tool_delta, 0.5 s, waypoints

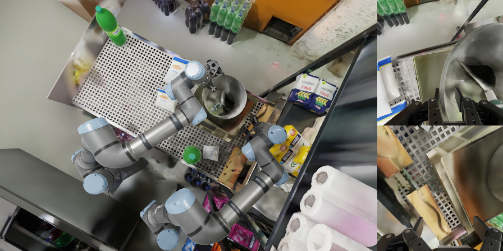R 365 1121 91, 0 98 20, -50 -18 85, 87. L 109 1071 313, 29 95 7, 69 -16 -70, 32. Camera 1333, -1 100 8, 100 1 0

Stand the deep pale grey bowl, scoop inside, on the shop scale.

R500500500500500500501 L500500462499500499514
